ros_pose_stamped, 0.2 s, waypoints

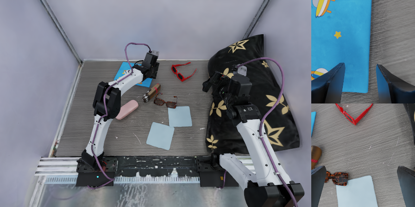R 315 -277 260, 91 1 -41, -15 -92 -35, 89. L 551 35 89, 75 -10 -65, -24 -96 -12, 41. Camera -115 -8 856, 50 1 -87, -1 -100 -2
right_pose: {position: {x: 0.3154, y: -0.2773, z: 0.2603}, orientation: {x: -0.825, y: 0.160, z: -0.530, w: 0.111}}
right_gripper: {position: 0.0894}
left_pose: {position: {x: 0.5513, y: 0.0346, z: 0.0894}, orientation: {x: -0.899, y: 0.134, z: -0.418, w: 0.006}}
left_gripper: {position: 0.0408}

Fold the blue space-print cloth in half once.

left_pose: {position: {x: 0.5692, y: 0.0225, z: 0.0874}, orientation: {x: -0.892, y: 0.143, z: -0.429, w: 0.006}}
left_gripper: {position: 0.0400}
